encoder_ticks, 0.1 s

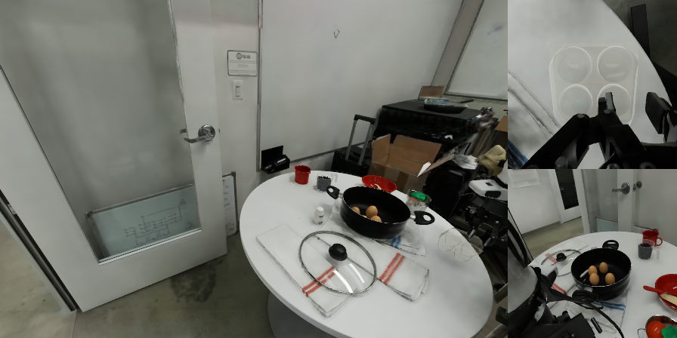R joints -35 41 -4 -148 -20 188 -98, 303 -209 94, -2 1 -100, -98 19 2, 33. Camera 346 692 602, 71 -52 -47, -58 -81 2
1645,2518,2006,366,1822,4191,939,33

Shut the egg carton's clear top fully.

1650,2556,1997,378,1818,4231,931,33
